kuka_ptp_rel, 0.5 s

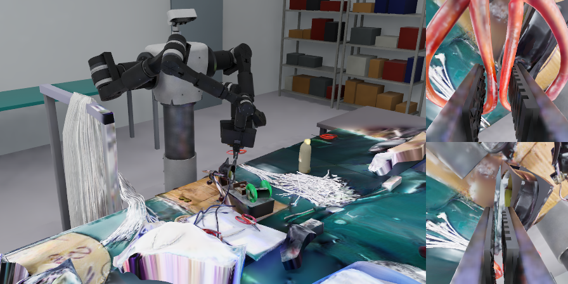R joints -150 -107 138 -72 157 62 105, 439 -16 196, -23 10 -97, -77 -63 12, 5. L joints -119 -109 156 -101 -23 127 -38, 387 37 193, 2 1 -100, -67 -74 -2, 17. Camera 1668 -1248 894, -70 62 -34, 66 75 0

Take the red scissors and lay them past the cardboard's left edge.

R: PTP_REL {A1 -0.03, A2 0.00, A3 -0.08, A4 0.09, A5 0.02, A6 0.04, A7 0.18}
R: GRIP(30.5)
L: PTP_REL {A1 0.01, A2 0.06, A3 0.13, A4 0.09, A5 0.07, A6 -0.21, A7 0.03}
L: GRIP(0.0)
